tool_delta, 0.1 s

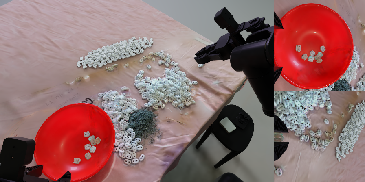R 232 627 542, -58 77 26, 45 4 89, 18. L -224 587 111, 11 87 49, 98 -1 -20, 70. Camera 722, -1 85 53, 100 1 0

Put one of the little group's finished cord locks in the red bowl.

R512467504506502492494 L500500500500500500501
